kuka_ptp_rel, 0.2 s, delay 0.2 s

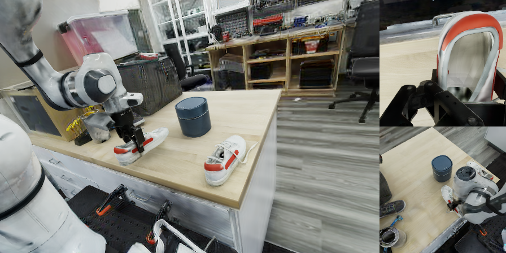R joints 1 -2 18 -161 0 158 27, 348 120 71, -2 -1 -100, 16 99 -2, 70. Camera -21 -418 431, 72 52 -47, 48 -85 -21

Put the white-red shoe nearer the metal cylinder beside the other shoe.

PTP_REL {A1 -1.19, A2 -0.32, A3 -2.15, A4 -0.54, A5 -0.02, A6 0.23, A7 -4.49}
GRIP(29.9)
